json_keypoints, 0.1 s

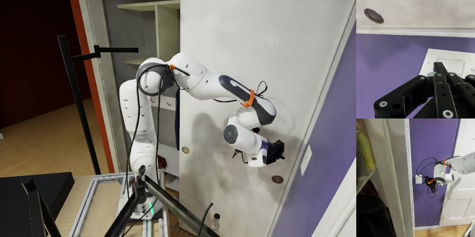R 613 -62 233, 84 15 -52, 52 4 85, 0. Camera 60 -637 747, 12 89 -44, 99 -13 0
{"arm": {"points": [511.7, -79.3, 294.8, 607.6, -62.3, 224.0, 618.1, -61.4, 241.4]}}

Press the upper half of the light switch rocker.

{"arm": {"points": [537.6, -79.0, 295.4, 634.5, -61.7, 226.0, 644.6, -60.8, 243.2]}}
